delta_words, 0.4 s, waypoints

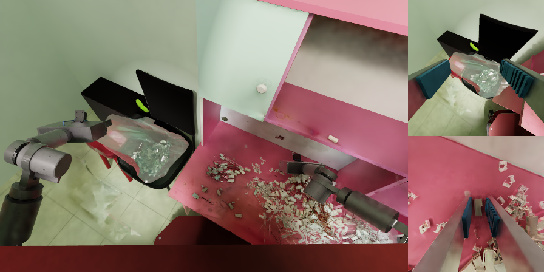R 394 830 371, 3 87 49, 100 0 -7, 20. L -376 554 406, 0 67 74, 100 -1 2, 74. Base. Camera 845, 0 84 54, 100 0 0

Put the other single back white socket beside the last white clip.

R right 1 tipaway 0 close 17 L right 0 tipaway 0
